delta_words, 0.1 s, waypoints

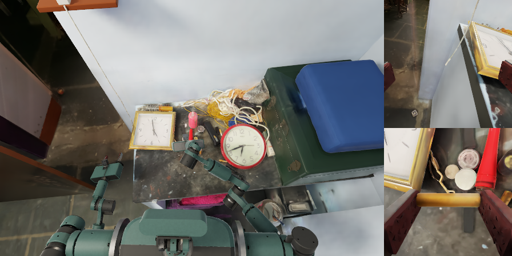R -55 1062 430, -22 89 40, 97 16 18, 46. L -449 1099 373, 4 32 94, 95 -30 6, 86. Camera 1179, -1 89 45, 100 1 0

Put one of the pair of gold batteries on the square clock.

R left 60 down 24 away 23 tipaway 7 ccw 10 tipleft 2 close 44 L right 0
